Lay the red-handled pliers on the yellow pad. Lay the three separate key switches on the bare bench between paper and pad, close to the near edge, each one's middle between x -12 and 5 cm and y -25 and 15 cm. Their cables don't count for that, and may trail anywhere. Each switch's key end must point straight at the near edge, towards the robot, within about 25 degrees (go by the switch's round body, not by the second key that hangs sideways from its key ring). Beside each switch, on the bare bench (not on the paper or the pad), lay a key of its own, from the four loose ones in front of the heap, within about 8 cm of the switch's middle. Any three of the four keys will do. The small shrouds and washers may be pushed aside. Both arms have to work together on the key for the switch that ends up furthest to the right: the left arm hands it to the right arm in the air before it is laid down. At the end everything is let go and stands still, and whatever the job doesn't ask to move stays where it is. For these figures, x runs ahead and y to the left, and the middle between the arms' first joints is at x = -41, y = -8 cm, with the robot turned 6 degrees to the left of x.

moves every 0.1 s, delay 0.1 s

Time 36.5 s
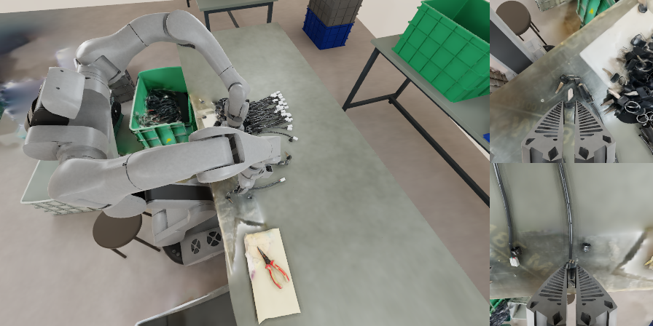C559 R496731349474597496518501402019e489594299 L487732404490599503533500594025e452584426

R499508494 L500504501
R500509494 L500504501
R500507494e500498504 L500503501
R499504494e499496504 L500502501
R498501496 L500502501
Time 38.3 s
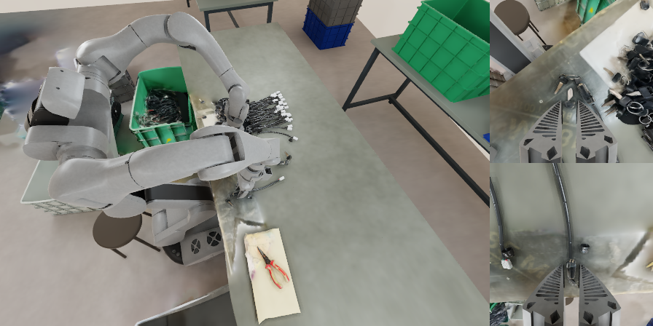C559 R496734347474596495518500402036e489594301 L487734404490599504534500594034e453585426

hold
hold
R502486501500500499500 L498483503
R503472503 L497467506500499500500
R513468510501501495500 L489464519500496501500
R520470516501501492500 L482470531500495501500
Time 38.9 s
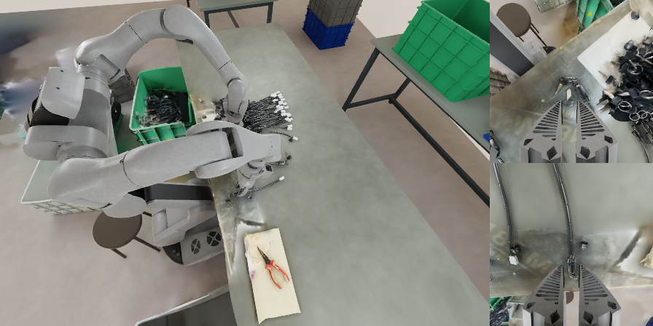C559 R497728348475597495518500402036e488590301 L486726406490599504533500595034e450580429

R524479520501501491500 L479481535500494501500
R525488522501500491500 L481489532499494501500e480491533
R524493522501500491500 L482493531499495501500e481496532
R515495516501500494500 L487496519500497501500
R516496516501501494500 L487498520500497501500
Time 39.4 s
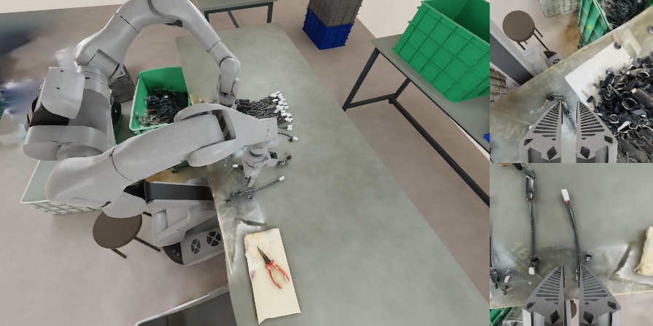C559 R508720356489599496516498401036e486583304 L477719422488599502524501597034e441573443

R520497521502501492500 L483499526500496501500
R524497524502501491500 L480498531500495501500
R515498516501500494500 L487498518499497500500
R516498516501500494500e496495515 L487498518499497501500
R521499521502500492500e496496518 L482499525500495501500
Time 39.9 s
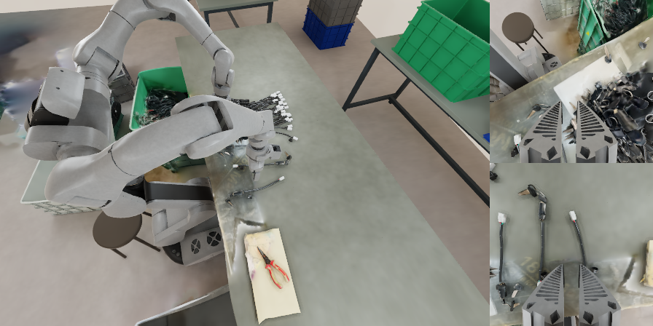C559 R517720365501600499514499401036e485581309 L469719435487599502518500598034e433573452

R526498522501501491500 L479499530500495501500e477504525
R517498514500501494500 L488499519499497500500e484504517
R515500515501500494500 L487499518499497501500
R519500520502500492500 L483499525500496501500
R523499524502501491500 L480499530500495501500
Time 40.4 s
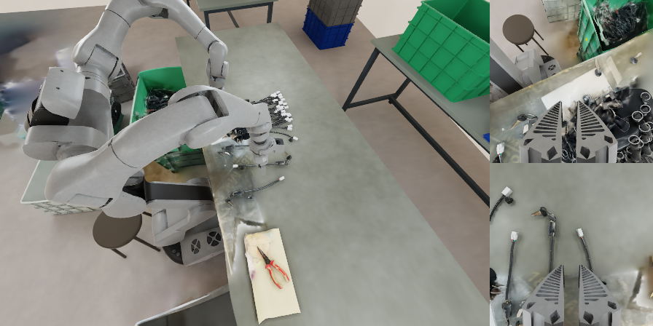C559 R526719372513599500512498401036e484581315 L462719447486599502512500599034e426573459

R515499517501500495500 L487499517499496501500
R514502516501500495500e497503515 L487500517499496501500
R518504520501500492500e496505517 L483502526500496501500
R521504520501500491500 L482502528500495501500
R514502515501500495500 L489500517499496501500
